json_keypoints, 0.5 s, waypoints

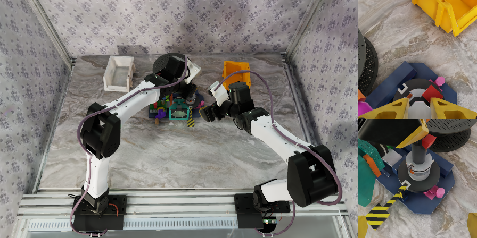R 352 -124 160, 60 52 -60, 66 -75 1, 79. L 440 -48 160, 49 -50 -71, -71 -70 0, 14. Camera -161 -6 947, 49 1 -87, -1 -100 -1
{"right": {"points": [280.3, -186.5, 232.2, 319.7, -86.5, 159.4, 385.3, -160.6, 160.3]}, "left": {"points": [380.3, 12.3, 245.3, 427.5, -59.7, 160.0, 451.6, -36.0, 160.1]}}

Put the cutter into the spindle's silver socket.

{"right": {"points": [280.3, -186.5, 232.2, 319.5, -86.3, 159.3, 385.5, -160.8, 160.3]}, "left": {"points": [380.5, 12.4, 240.0, 428.9, -58.3, 154.6, 450.9, -36.6, 154.7]}}
